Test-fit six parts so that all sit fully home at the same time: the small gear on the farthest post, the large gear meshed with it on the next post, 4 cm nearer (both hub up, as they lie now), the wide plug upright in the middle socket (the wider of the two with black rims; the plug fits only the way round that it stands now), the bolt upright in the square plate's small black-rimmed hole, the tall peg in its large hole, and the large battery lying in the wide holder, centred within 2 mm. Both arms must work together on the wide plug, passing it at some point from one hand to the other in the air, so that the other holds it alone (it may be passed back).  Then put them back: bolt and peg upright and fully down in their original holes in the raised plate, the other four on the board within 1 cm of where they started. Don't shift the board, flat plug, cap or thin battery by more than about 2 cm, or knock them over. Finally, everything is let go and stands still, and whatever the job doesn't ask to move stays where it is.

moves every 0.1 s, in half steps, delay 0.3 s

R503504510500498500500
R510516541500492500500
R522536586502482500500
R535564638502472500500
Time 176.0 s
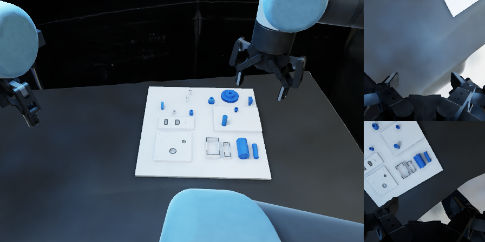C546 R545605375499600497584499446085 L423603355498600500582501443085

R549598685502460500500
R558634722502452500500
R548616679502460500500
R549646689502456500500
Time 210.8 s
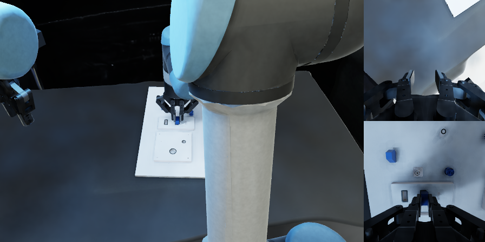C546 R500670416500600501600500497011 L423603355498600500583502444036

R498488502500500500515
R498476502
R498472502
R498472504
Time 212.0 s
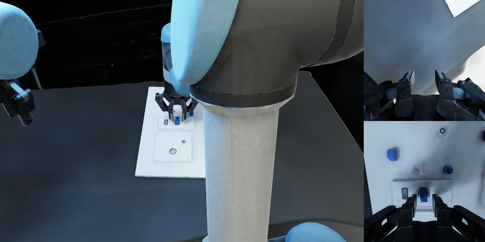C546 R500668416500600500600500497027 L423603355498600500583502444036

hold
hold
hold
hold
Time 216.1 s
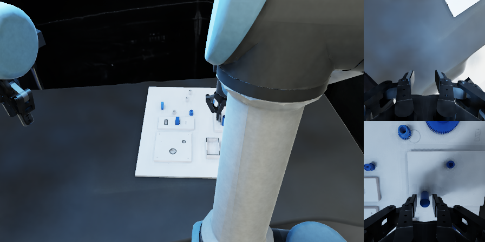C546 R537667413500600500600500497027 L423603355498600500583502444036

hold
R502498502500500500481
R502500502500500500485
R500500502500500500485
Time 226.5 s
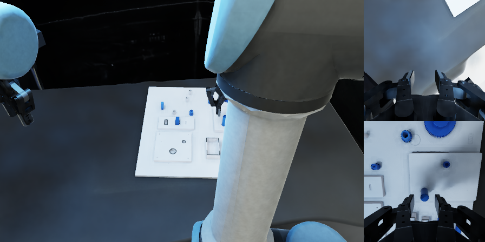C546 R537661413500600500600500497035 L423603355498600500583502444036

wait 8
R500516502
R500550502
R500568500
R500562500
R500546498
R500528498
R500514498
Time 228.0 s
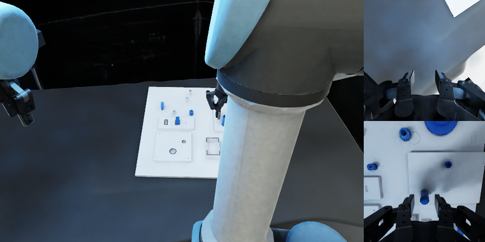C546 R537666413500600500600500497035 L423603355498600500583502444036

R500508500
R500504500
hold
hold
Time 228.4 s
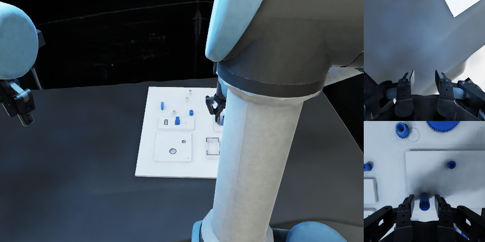C546 R537669413500600500600500497035 L423603355498600500583502444036

hold
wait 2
R500500500500500500465
R500500500500500500465
R500500500500500500465
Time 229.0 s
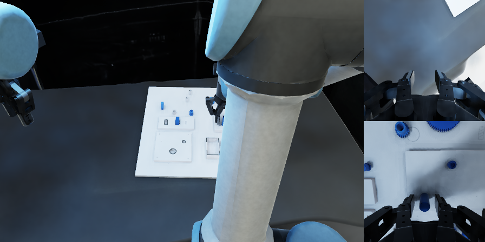C546 R537670413500600500600500497035 L423603355498600500583502444036

hold
R500500500500500500473
R500500500500500500485
R500500500500500500485
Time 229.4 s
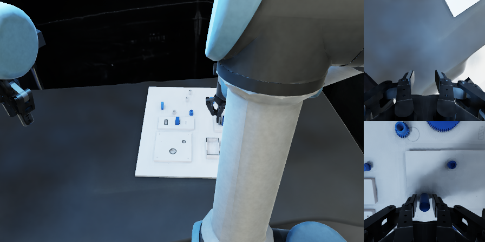C546 R537670413500600500600500497021 L423603355498600500583502444036

R500500500500500500485
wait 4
R500496500
R500494502
R500490502
R500488502
R500486502
R500484502
R500484502
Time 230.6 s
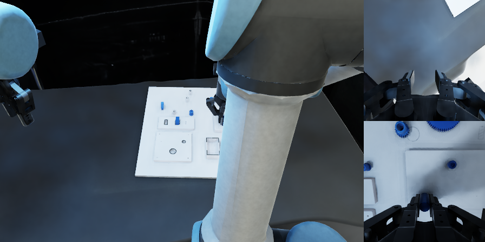C546 R537669413500600499600500497015 L423603355498600500583502444036

R500482502
R500482502
R500482502
R500482502
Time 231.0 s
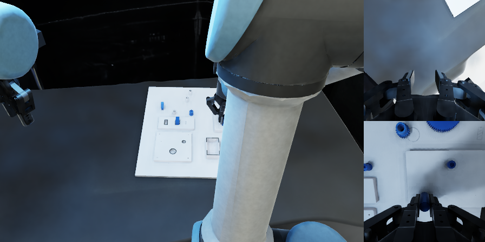C546 R537668413500600499600500497015 L423603355498600500583502444036

R500482502
R500484502
R500486502
R500490504
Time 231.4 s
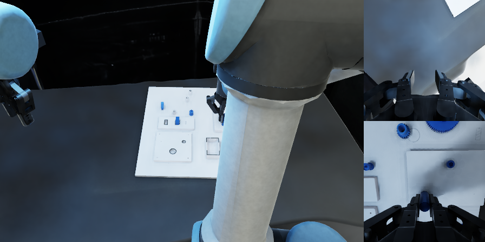C546 R537667413500600499600500497015 L423603355498600500583502444036

R500492504
R500492504
R500494502
hold
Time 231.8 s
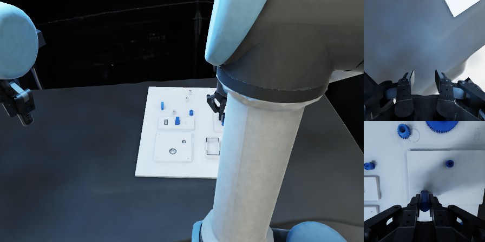C546 R537666413500600499600500497015 L423603355498600500583502444036

hold
hold
hold
hold
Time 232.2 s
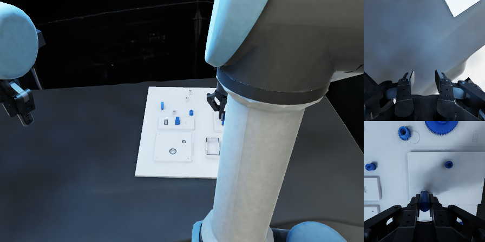C546 R537665413500600500600500497015 L423603355498600500583502444036

R473502489
R405500461492500499490
R325496415486500499490
R261492365480500496490
R296492379482500496490
R298488361482500494490
R341490377485500493490
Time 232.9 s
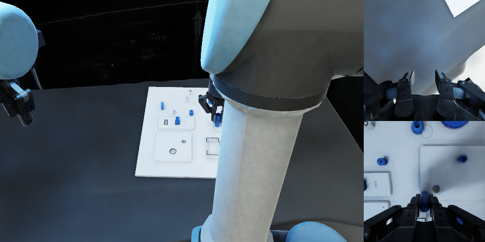C546 R524665408500600496600500497015 L423603355498600500583502444036

R386492407488500495490
R427494439492500495490
R461496466
R482498482
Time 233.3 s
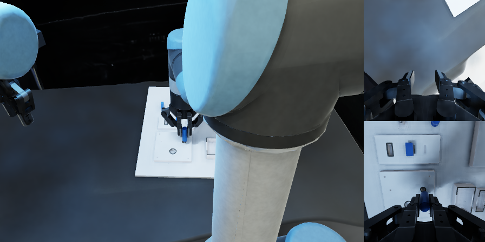C546 R501664392503599489600497497015 L423603355498600500583502444036

R491498491
R496500496
hold
hold
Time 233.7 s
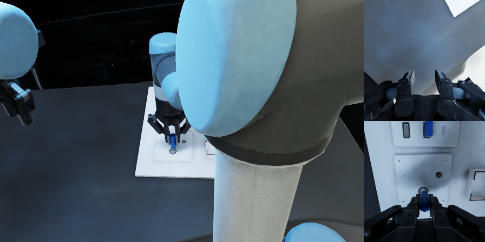C546 R497663388504599487600496497015 L423603355498600500583502444036

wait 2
R502504500
R502508500
R502512498
R502514496502500500490
R502516496
R503518494
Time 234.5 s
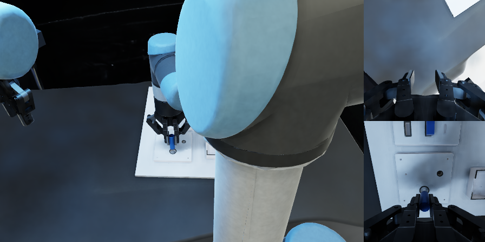C546 R496663388504599488600496497015 L423603355498600500583502444036

R503518494
R503514494
R502514496
R502514496
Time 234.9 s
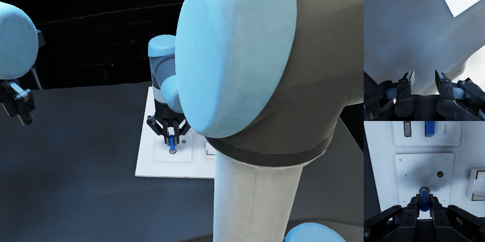C546 R497664388504599489600496497015 L423603355498600500583502444036

R502514496
R502516496
R502514496
R502514496
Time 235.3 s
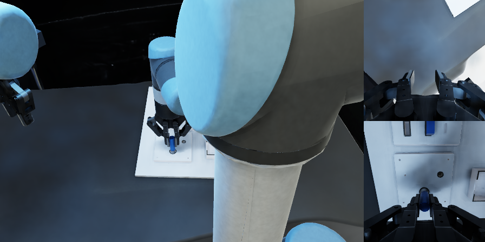C546 R497665388504599489600496497015 L423603355498600500583502444036

R502514496
R502514496
R502514498
R502514498
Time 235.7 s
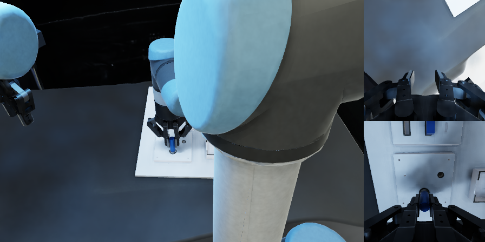C546 R497666388504599489600496497015 L423603355498600500583502444036

R502514498506500503490
R502514498512500505490
R502512496512500503490
R502508498510500503490
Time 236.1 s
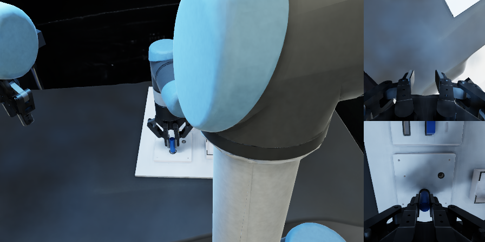C546 R497667388504599489600496497015 L423603355498600500583502444036

R502504498506500503490
R502504498
hold
hold
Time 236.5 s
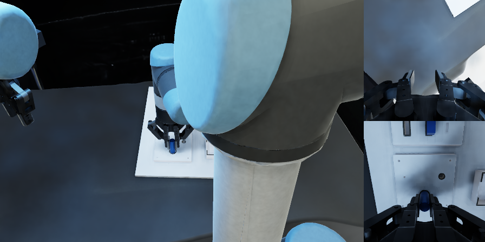C546 R497668388502600493600498497015 L423603355498600500583502444036

hold
hold
hold
hold
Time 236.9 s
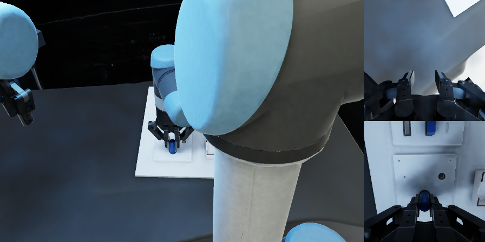C546 R497668387502600495600498497015 L423603355498600500583502444036

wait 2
R500498498506500501490
R500500498514500503490
R500502498514500503490
R500506498512500503490
R500508498508500501490
R500508498
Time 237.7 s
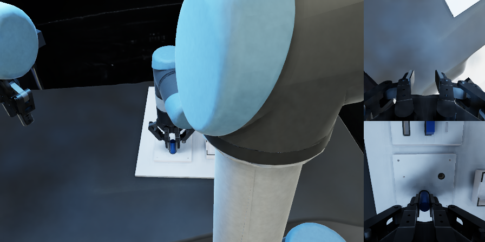C546 R497668387501600496600499497015 L423603355498600500583502444036

R500506500
R500506500
R500504500500500500526
R500504500500500500526
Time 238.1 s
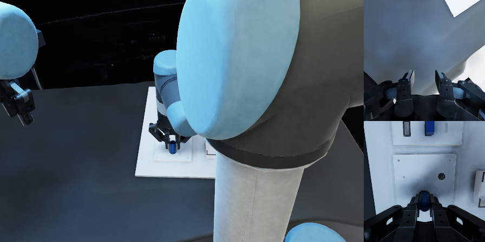C546 R497669387500600500600500497015 L423603355498600500583502444036

R500504500500500500526
R498502500500500500526
R500490500500500500524
R500478500498500500509
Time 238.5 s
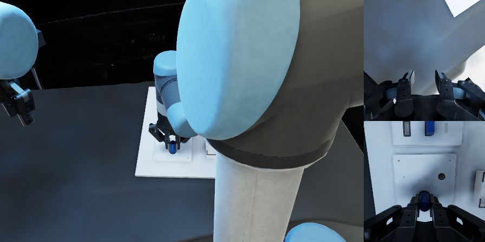C546 R497669387500600501600500497017 L423603355498600500583502444036

R500466500
R498456502
R498450502
R498448502
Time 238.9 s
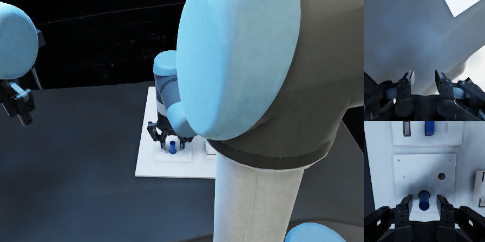C546 R497668387500600500600500497041 L423603355498600500583502444036

R498452502
R498464502
R498474502
R498484502
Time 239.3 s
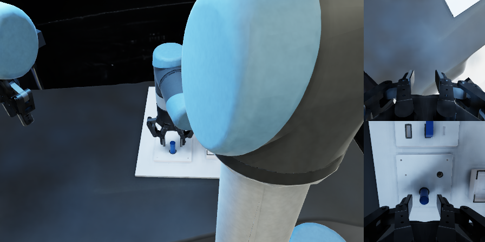C546 R497663387500600500600500497041 L423603355498600500583502444036

R498488502
R498492502
R498492502
R498494502
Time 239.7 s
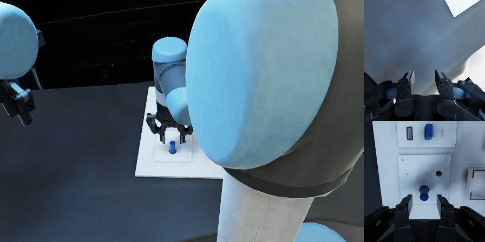C546 R497661387500600500600500497041 L423603355498600500583502444036

R500496502
R500498500
hold
hold
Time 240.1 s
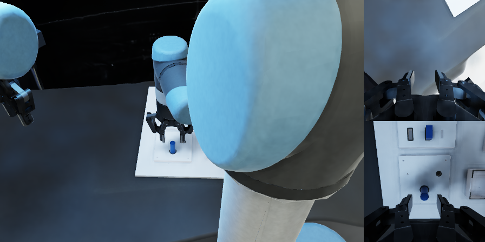C546 R497660387500600500600500497041 L423603355498600500583502444036

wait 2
R516502503
R555506513
R614510525
R674514530500498498500
R725518525
R752520511
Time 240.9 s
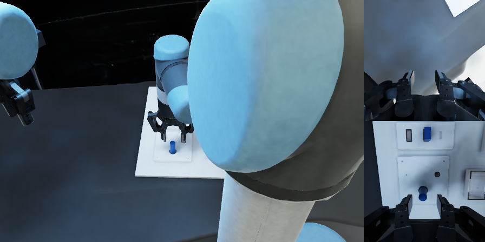C546 R499660388500600500600500497041 L423603355498600500583502444036

R701516503
R692518488500498500500
R667516479
R637514477
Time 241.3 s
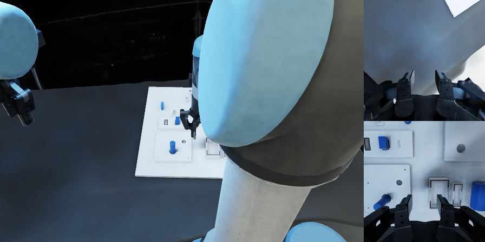C546 R523662391500600500600500498041 L423603355498600500583502444036

R596510481
R560508485
R531504491
R514504495
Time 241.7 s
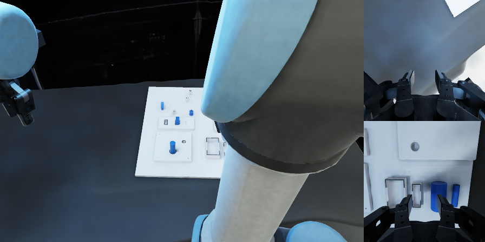C546 R545664389500600500600500498041 L423603355498600500583502444036

R506502497
R504502498
hold
hold
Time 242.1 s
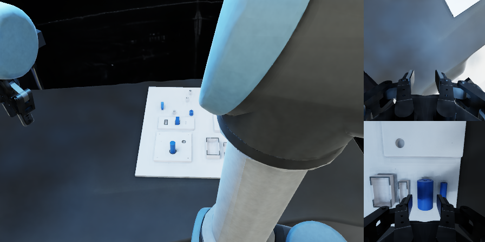C546 R549664389500600500600500498041 L423603355498600500583502444036

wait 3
R498512502
R496534502
R496546500
R496542500
R496532498
